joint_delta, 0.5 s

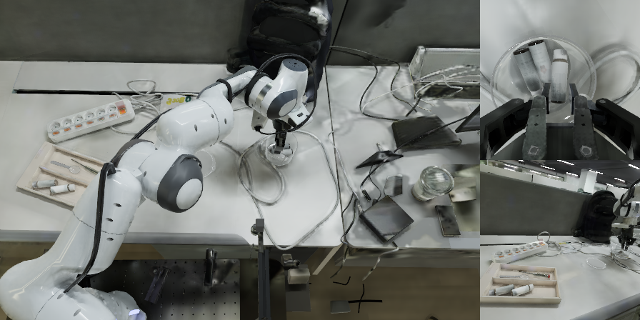R joints -30 66 -20 -54 13 106 52, 534 -493 72, -24 5 -97, -96 13 24, 26. Camera -40 -352 1150, 44 -1 -90, 0 -100 1

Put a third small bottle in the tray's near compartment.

R499504502508493499507501
